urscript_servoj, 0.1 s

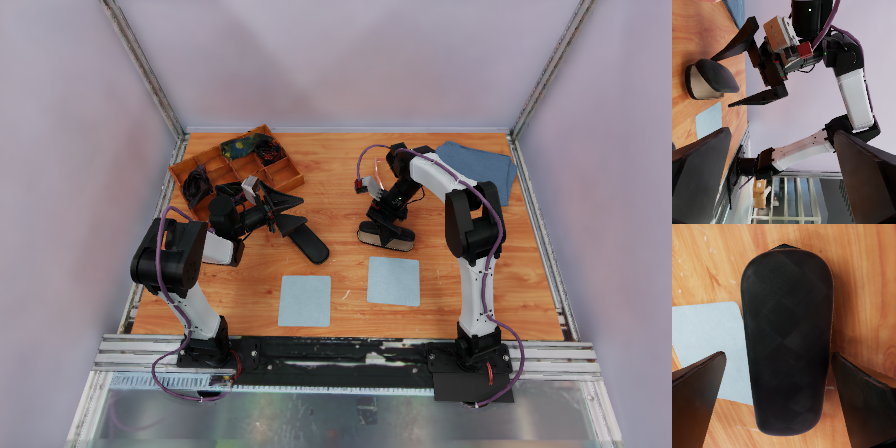R joints 20 124 97 -68 -32 -53, 329 -116 47, -25 49 -84, 89 -22 -39, 88. L joints -6 100 28 70 53 -89, 327 113 156, 51 -86 -2, 3 0 100, 88. Camera -183 -6 952, 51 3 -86, 2 -100 -2
servoj([0.3451, 2.1586, 1.6956, -1.1820, -0.5638, -0.9213]) # right
rq_move(0) # right
servoj([-0.1034, 1.7432, 0.4855, 1.2255, 0.9330, -1.5608]) # left
rq_move(0) # left

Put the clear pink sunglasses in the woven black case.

servoj([0.3860, 1.9723, 1.5305, -1.0070, -0.4460, -0.8660]) # right
